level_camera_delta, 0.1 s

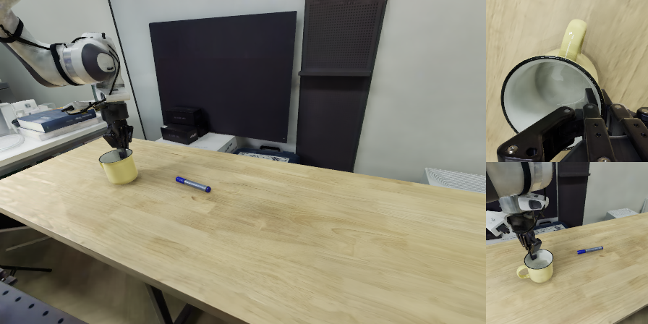R -408 323 689, -1 99 -16, 6 16 99, 9. Camera 393, -3 48 88, 100 6 0

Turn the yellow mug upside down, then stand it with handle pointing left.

R500501498499500500491
